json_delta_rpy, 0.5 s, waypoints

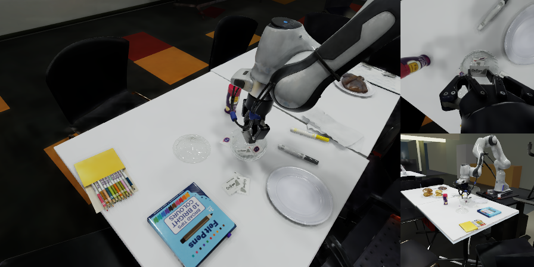R 551 64 80, 0 -1 -100, -92 40 0, 52. Camera 250 526 597, 53 -46 -71, -59 -80 7

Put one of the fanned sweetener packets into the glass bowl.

{"arm": {"position": {"x": -1.1, "y": 1.2, "z": -41.1}, "rotation": {"roll": 0.0, "pitch": 0.0, "yaw": -0.2}, "grip": 0.21}}
